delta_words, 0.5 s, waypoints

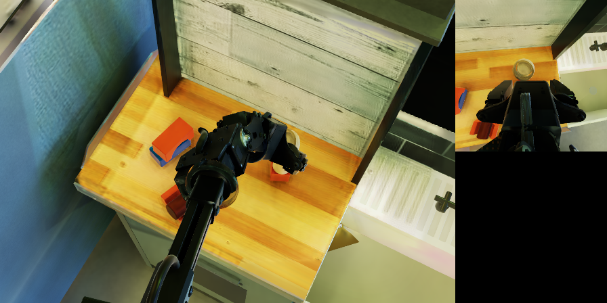R 64 671 302, 39 85 35, 81 -14 -57, 52. Camera 843, 0 91 41, 100 0 0

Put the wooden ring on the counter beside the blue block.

R left 11 down 4 away 20 tipnear 6 ccw 3 tipright 7
